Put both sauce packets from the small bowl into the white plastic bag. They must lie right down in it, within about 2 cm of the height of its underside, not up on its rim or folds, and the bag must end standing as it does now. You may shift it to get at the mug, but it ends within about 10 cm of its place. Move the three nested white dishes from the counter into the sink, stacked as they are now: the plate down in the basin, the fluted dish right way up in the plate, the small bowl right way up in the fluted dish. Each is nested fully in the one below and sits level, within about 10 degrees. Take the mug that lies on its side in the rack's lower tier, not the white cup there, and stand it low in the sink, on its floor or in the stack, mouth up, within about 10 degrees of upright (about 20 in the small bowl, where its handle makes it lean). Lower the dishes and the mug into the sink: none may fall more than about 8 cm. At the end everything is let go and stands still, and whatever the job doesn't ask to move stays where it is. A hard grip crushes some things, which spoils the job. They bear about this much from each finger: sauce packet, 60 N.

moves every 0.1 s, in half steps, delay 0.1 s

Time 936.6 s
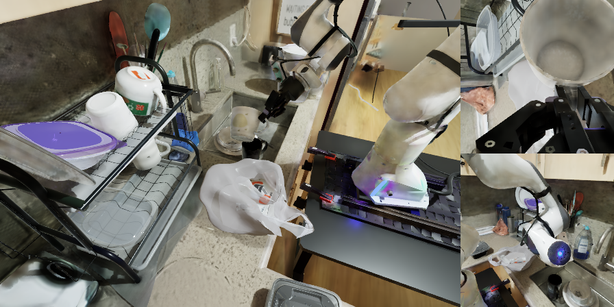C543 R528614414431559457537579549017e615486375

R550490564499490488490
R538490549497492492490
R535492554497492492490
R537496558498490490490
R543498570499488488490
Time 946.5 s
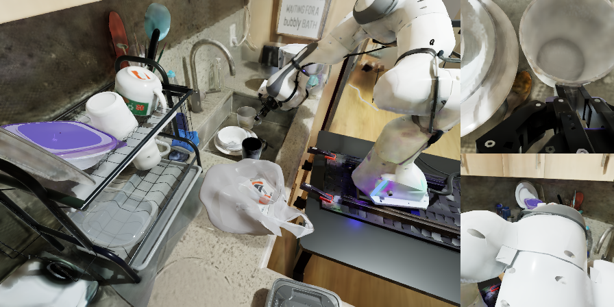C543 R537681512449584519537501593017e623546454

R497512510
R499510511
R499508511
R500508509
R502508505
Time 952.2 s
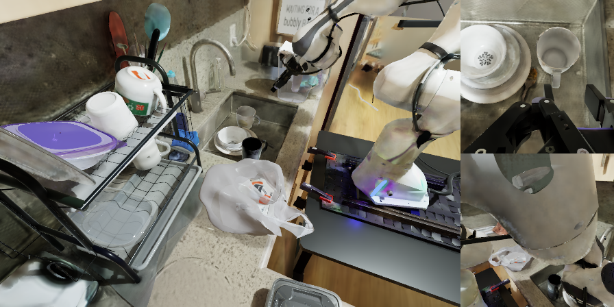C543 R553632503448583521538500593040e639505426

done
